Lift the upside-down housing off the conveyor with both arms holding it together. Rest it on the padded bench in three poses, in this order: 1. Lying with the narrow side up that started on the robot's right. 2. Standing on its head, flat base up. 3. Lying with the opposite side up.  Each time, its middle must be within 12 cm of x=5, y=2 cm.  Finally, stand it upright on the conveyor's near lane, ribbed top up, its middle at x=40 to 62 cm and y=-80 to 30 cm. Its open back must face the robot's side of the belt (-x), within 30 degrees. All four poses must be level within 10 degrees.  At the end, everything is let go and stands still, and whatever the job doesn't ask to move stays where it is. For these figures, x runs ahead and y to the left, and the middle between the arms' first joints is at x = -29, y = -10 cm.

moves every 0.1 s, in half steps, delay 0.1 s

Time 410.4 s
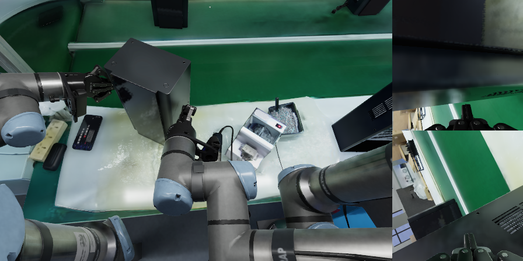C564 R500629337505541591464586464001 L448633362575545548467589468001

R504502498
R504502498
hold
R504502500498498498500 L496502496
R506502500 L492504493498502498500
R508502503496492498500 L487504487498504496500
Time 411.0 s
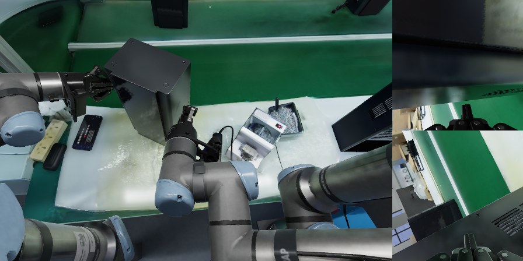C564 R501629337505541591464586463001 L447633362575545548467589468001

R510502505494490498500 L483506483496508494500
R513504507490486497500 L478506476494508494500
R515506509488484497500 L474506472494510494500
R517506509488484497500 L472506468492508495500
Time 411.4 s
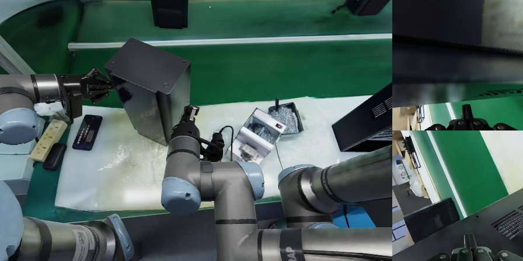C564 R502630338501544590467585459001 L445634360578544545469589467001

R517506511488482499500 L471504466492508497500
R517506511488482499500 L471504462492506499500
R517508511488482499500 L471504462490504501500
R515508511488482499500 L473502460490502505500
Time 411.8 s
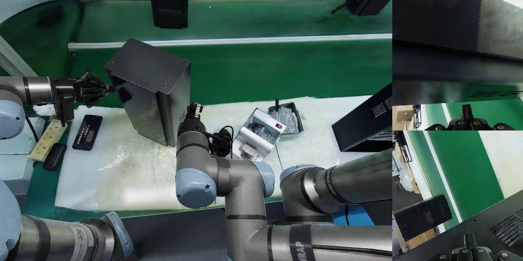C564 R504631339495548587471583452001 L442635356580544541469588465001

R515508511486480499500 L473502460487500507500
R515508513486480499500 L475502460487498509500
R515508513486480499500 L475500458487496511500
R515508515486478499500 L477500458485494513500
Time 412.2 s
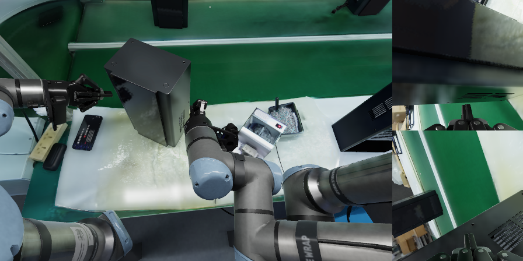C564 R506632340488553584476580445001 L438635351578549539466585460001

R515510515486478499500 L479502454485490513500
R515510517484476499500 L483502455481484515500
R515512517484474499500 L488504453481480515500
R515512519482472499500 L496504454479472514500
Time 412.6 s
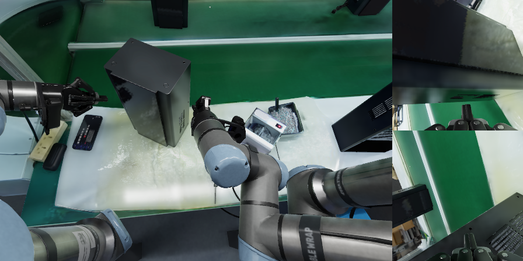C564 R508633342481559579482577438001 L436635346574556539464580453001

R514514521482468499500 L503506456477464514500
R514514523482468499500 L513506459477458512500
R514516525482466499500 L521508462479452512500
R512516527484466499500 L529508466481450511500
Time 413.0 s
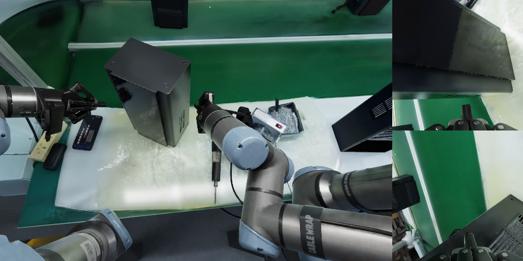C564 R510635344472565570492572431001 L436635341564563543468573440001

R510512529484468501500 L533508468481448511500
R508510529488468501500 L534508471483446511500
R506510531488468503500 L534506473485444511500
R505510533492468503500 L534506475487444513500
